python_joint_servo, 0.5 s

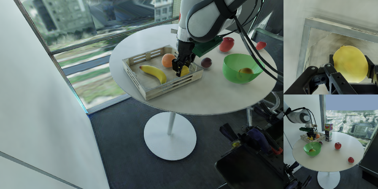R joints 11 23 4 -122 -2 146 6, 559 152 32, 0 0 -100, -21 98 0, 52. Camera 162 535 449, 63 -26 -73, -45 -89 -7
arm.servo_j([0.197, 0.404, 0.066, -2.121, -0.042, 2.540, 0.100])
arm.gripper.move(0.052)

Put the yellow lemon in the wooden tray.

arm.servo_j([0.196, 0.423, 0.068, -2.104, -0.049, 2.542, 0.109])
arm.gripper.move(0.012)
